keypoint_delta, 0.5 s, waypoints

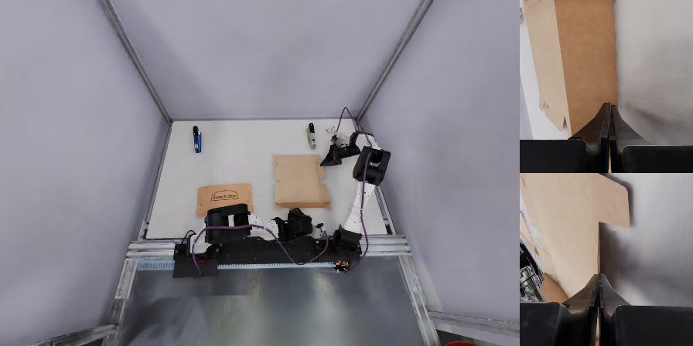R 334 926 572, -79 60 11, 61 80 -1, 1. L 181 921 311, 55 53 65, -2 79 -62, 0. Camera 951, 0 87 49, 100 0 0

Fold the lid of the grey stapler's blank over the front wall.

R500499499504505503499498502 L502497499502497502501497502
